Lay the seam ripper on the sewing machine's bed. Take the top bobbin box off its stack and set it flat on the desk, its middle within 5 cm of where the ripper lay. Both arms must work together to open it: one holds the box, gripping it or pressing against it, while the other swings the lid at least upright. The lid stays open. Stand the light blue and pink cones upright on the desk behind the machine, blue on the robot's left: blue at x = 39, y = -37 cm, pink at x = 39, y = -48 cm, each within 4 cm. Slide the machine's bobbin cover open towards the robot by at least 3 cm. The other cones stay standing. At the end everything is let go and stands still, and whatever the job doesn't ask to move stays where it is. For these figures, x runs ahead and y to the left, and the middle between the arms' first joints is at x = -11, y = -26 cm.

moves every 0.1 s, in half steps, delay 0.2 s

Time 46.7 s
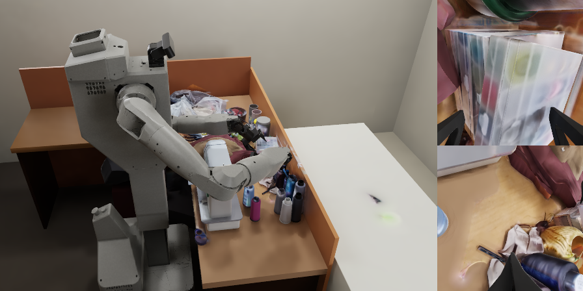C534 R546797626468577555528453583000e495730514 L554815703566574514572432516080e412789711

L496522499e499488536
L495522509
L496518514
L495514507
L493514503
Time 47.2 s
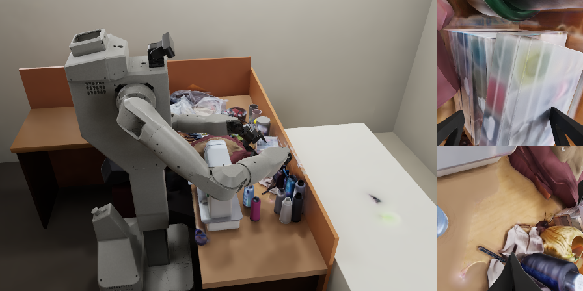C534 R546797626468577555528453583000e495730514 L555816703568572515571431516081e412788715

L492514503
L492514503
L492514503
L494514501
L493514503
L493512503
L494512501
L494512501
L494510501
L494510501
L493510503
L494510501
L494510501
L494510501
L494510501
L493510503
L494514501
L494516501
L486516502
L473514502e483488534
L465514501e479484546
L461514503
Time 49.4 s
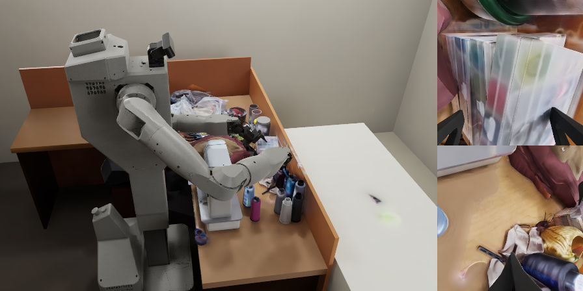C534 R546797626468577555528453583000e495730514 L555816703568571515570430516081e412788716

L472514500
L475514494
L473514492e488486531
L471514492e487484536
L470512496499504506500
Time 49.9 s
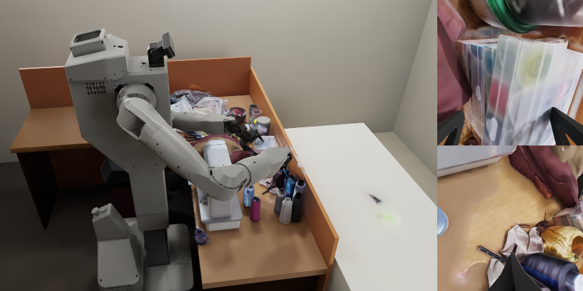C534 R546797626468577555528453583000e495730514 L550817704569571516569430516082e408785722

L473512494499502506500
L471514492
L477514491
L481514489
L485512490497500506500e497496510
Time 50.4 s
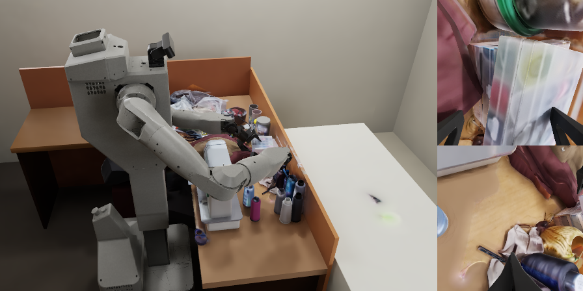C534 R546797626468577555528453583000e495730514 L547816705569571516569430515082e406784727

L487512490497500506500e499496510
L487512490497502506500
L489512490497502506500
L490512488497502506500
L489512490
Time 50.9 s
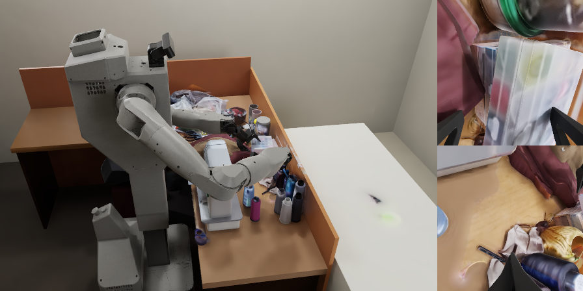C534 R546797626468577555528453583000e495730514 L546817705568571516569430515082e404783728

L489512490
L489512490
L491512491
L491512491
L491512491
L489512490
L489512490
L491512491
L491512491
L489486492497510495500
L489460492496516487500
L489462505499524476500
L500462516501526466500
L498470526499526464495e434498497
L496474526499526465495e437504487
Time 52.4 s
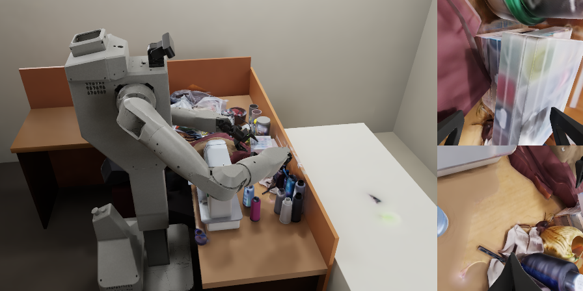C534 R546797626468577555528453583000e495730514 L542815704576565503565424508081e397781731

L496478516497526465500
L492484503495528465500
L496476516497526463500e463498493
L497470532499524464500e473500490
L501470522497522465495
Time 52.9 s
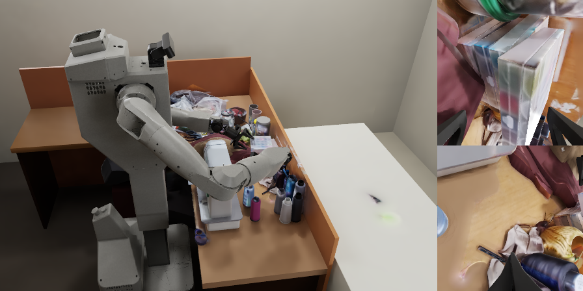C534 R546797626468577555528453583000e495730514 L539815710588544481544410496076e385779732

L500476502496522471495
L501474506499518476500e498500498
L504468515499516476500e503504494
L508464515498514473500
L505468505497516475500
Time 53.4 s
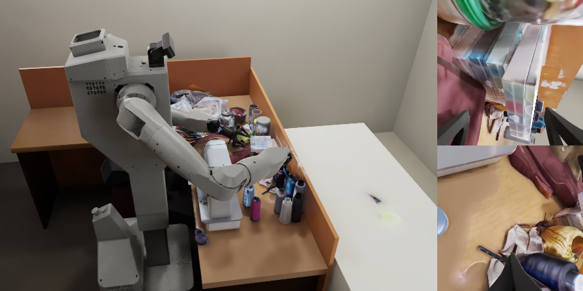C534 R546797626468577555528453583000e495730514 L537813716590527466525404492071e381778733

L506470503499514480500
L510472503500508488500
L512474504501502490500
L512472500501500492500
L512472498501500492500
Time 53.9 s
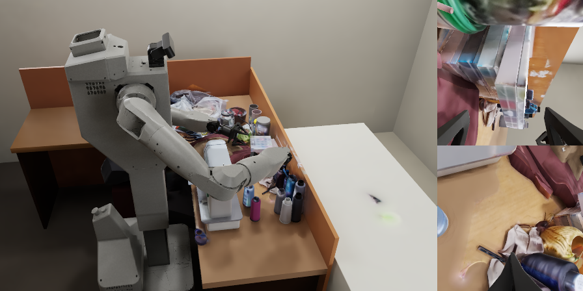C534 R546797626468577555528453583000e495730514 L536813716589518457516402493071e381778734

L512472498499500492500
L512470498499500492500
L510476497499502492500
L508482499
L506486499
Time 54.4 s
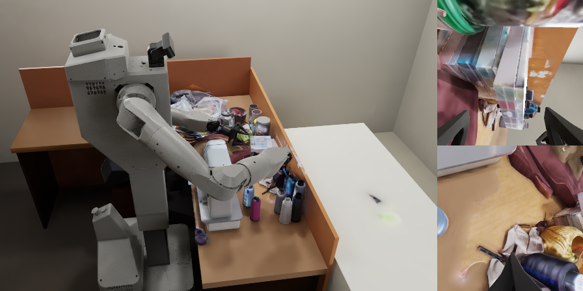C534 R546797626468577555528453583000e495730514 L536812716589516457515401492071e381778734

L502494498
hold
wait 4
L511502494
L522504485
L533504482
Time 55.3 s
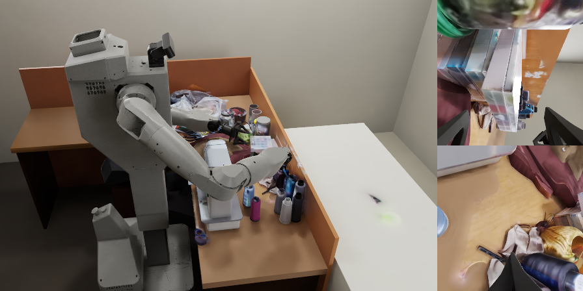C534 R546797626468577555528453583000e495730514 L537810716589515457513401493071e383778734

L533504481500498500500
L533506481
L531506480
L520504489500498500492
L508500497500498500492
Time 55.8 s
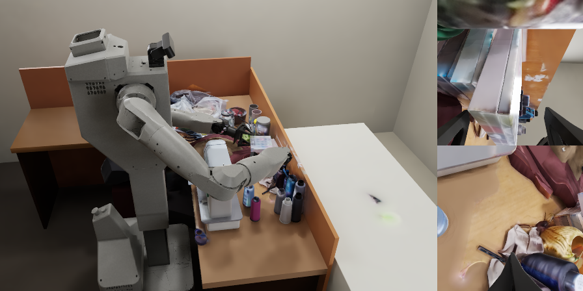C534 R546797626468577555528453583000e495730514 L545811711589515457513401493071e388781731

L500504500500500502485
L500504500502500502485
L498504502502500502485
L498504502500500500485
L498502500500500500485
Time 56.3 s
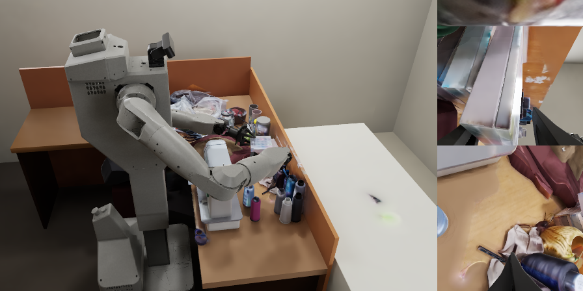C534 R546797626468577555528453583000e495730514 L546811710589515458513401493046e390782730

L500500500500500500485
L500502500500500500485
L500504500500500500485
L500506502502500502485
L500504502502500502492
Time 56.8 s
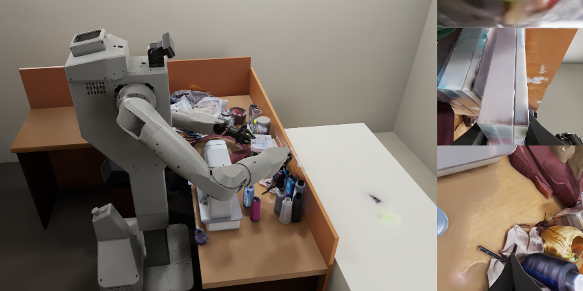C534 R546797626468577555528453583000e495730514 L546810710590513458512401493029e390782730

L498506500502500502492
L493488503502500502492
L489470506
L483462504
L483454506e476496501
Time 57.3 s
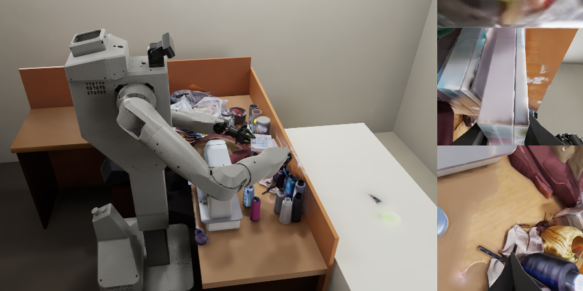C534 R546797626468577555528453583000e495730514 L546810710589515458513401492029e390781730

L492462503497500495490e484500496
L498472498495500493490
L502484488495502493490
L501482490495502493490
L501482494495500495490
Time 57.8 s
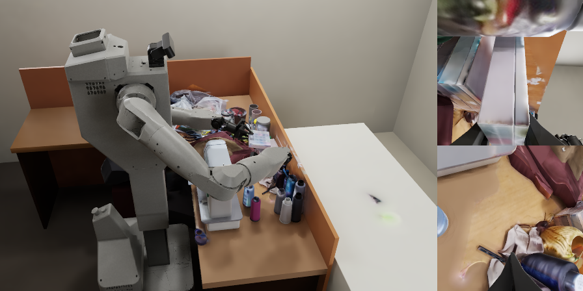C534 R546797626468577555528453583000e495730514 L543806713590519460516402490029e386780731

L503482496497500495490
L503486496
L500492498
L500496498
hold
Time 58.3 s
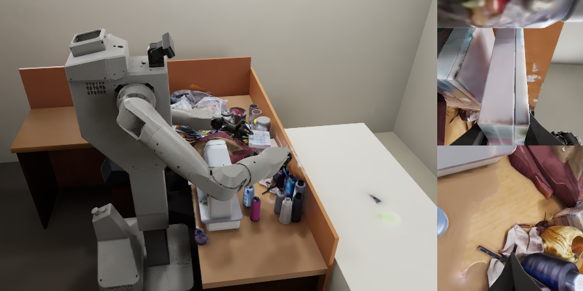C534 R546797626468577555528453583000e495730514 L543805712590516459514401492029e386780731

hold
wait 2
L485496476
L469490451
L458492437500500502490
L459504433499498508490
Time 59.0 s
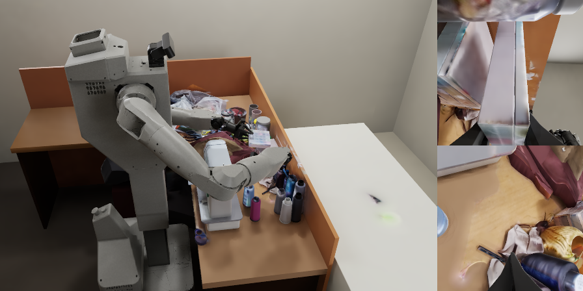C534 R546797626468577555528453583000e495730514 L542802709590515458513401492029e385781730

L461508434499498510490e462514458
L467500435497498508490e468514457
L473508432496494512490
L477516432497494518490
L481516437497494520490
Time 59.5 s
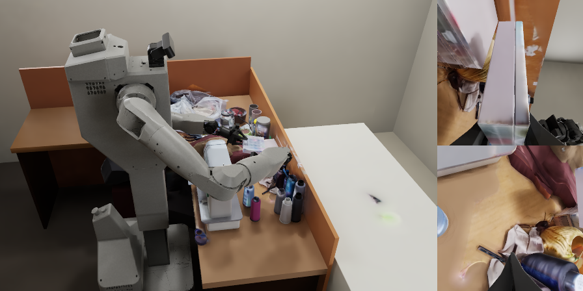C534 R546797626468577555528453583000e495730514 L532803691589521460521402494029e376783722

L487516435495492520490
L489520434493492521490
L491522438495492521490
L491522436495492521490e503522438
L493518434495492520490e506522432
